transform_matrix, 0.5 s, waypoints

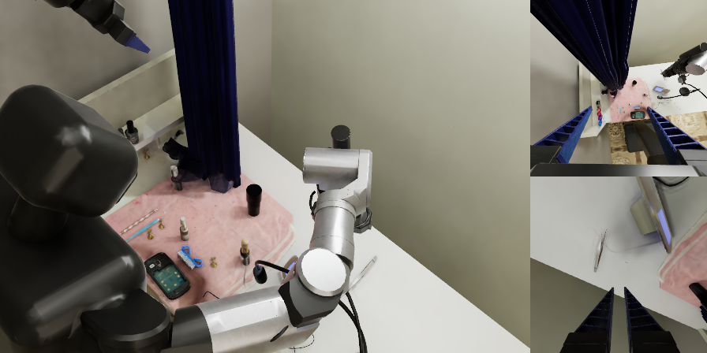R 538 -154 100, 14 -2 -99, -48 87 -8, 20. L 344 219 539, 58 -9 -81, -15 -99 0, 103. Camera -113 -574 1208, 45 45 -77, 71 -70 0
right matrix: -0.864 -0.482 0.142 0.538 -0.489 0.872 -0.017 -0.154 -0.115 -0.084 -0.990 0.100; gripper: 0.020
left matrix: 0.798 -0.154 0.583 0.344 -0.127 -0.988 -0.087 0.219 0.589 -0.004 -0.808 0.539; gripper: 0.103

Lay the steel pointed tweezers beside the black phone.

right matrix: -0.990 -0.063 0.128 0.534 -0.062 0.998 0.009 -0.223 -0.128 0.001 -0.992 0.046; gripper: 0.021
